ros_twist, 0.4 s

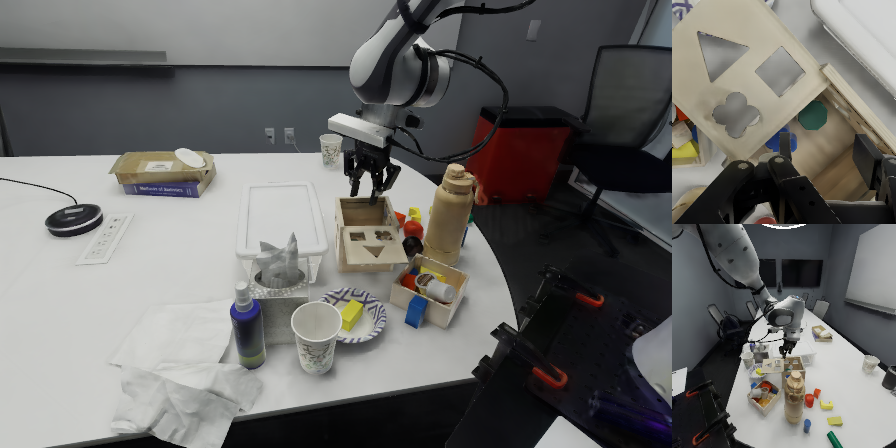R 600 -42 199, 0 18 -98, 100 7 2, 50. Camera 160 535 605, 56 -62 -56, -72 -69 4

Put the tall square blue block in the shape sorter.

twist: {linear: {x: -0.100, y: 0.066, z: -0.004}, angular: {x: -0.13, y: -0.02, z: 0.02}}
gripper: {position: 0.050}
